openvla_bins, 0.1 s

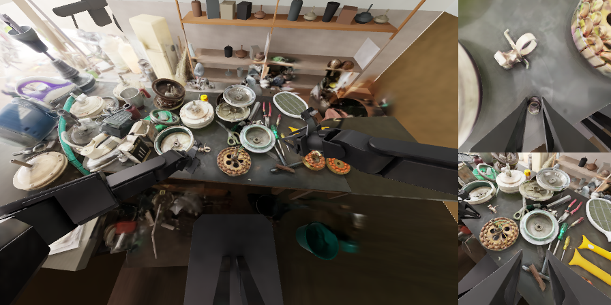R 223 -56 482, -44 -20 87, 81 -51 29, 40. L -160 53 639, 25 15 96, 81 50 -30, 23. Base. Camera 600, 0 -50 -86

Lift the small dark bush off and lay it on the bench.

128 128 128 128 128 128 103 128 128 128 128 128 128 43 128 128 128
